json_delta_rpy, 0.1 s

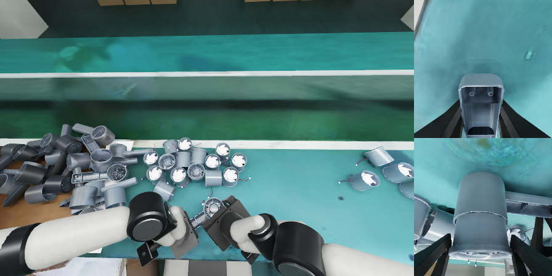R 304 -36 83, 38 36 -85, -68 73 0, 60. L 258 57 22, 5 -6 -100, 84 54 1, 32. Camera 259 -25 581, 50 4 -87, 2 -100 -3

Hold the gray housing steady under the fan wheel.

{"right": {"position": {"x": -0.2, "y": 0.2, "z": -1.4}, "grip": 0.50}, "left": {"grip": 0.22}}
